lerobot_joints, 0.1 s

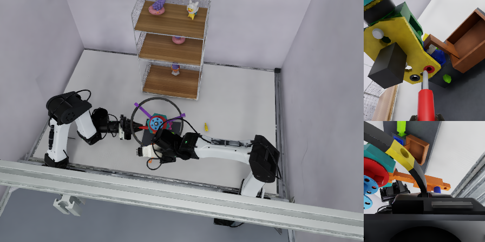R joints 78 88 66 -32 13 -38, 117 -14 164, 33 52 -79, -84 -22 -50, 9. L joints -31 118 24 82 44 62, 263 105 68, 24 -96 -17, -58 0 -81, 15. Camera -390 -180 1202, 53 7 -84, 15 -99 1
{"right_j1.pos": 78.5, "right_j2.pos": 87.8, "right_j3.pos": 66.4, "right_j4.pos": -31.8, "right_j5.pos": 12.8, "right_j6.pos": -37.5, "right_grip.pos": 9, "left_j1.pos": -31.0, "left_j2.pos": 117.6, "left_j3.pos": 24.3, "left_j4.pos": 81.9, "left_j5.pos": 44.5, "left_j6.pos": 62.4, "left_grip.pos": 15}

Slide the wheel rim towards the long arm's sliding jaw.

{"right_j1.pos": 78.3, "right_j2.pos": 87.5, "right_j3.pos": 66.2, "right_j4.pos": -31.1, "right_j5.pos": 12.1, "right_j6.pos": -37.8, "right_grip.pos": 0, "left_j1.pos": -31.2, "left_j2.pos": 119.5, "left_j3.pos": 24.7, "left_j4.pos": 83.8, "left_j5.pos": 45.0, "left_j6.pos": 61.8, "left_grip.pos": 0}
